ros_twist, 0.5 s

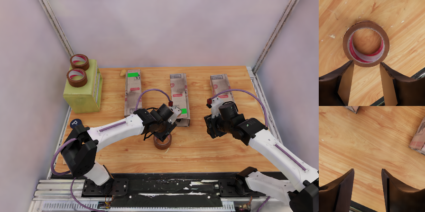R 228 -181 150, 55 29 -78, 47 -88 1, 43. L 222 51 111, 35 -30 -89, -68 -73 -3, 41. Camera -177 42 951, 55 2 -83, 1 -100 -2

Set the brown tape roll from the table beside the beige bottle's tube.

right_twist: {linear: {x: 0.015, y: 0.230, z: -0.094}, angular: {x: -0.19, y: 0.24, z: 0.67}}
right_gripper: {position: 0.044}
left_twist: {linear: {x: 0.135, y: 0.145, z: 0.180}, angular: {x: -0.05, y: -0.28, z: 0.51}}
left_gripper: {position: 0.042}
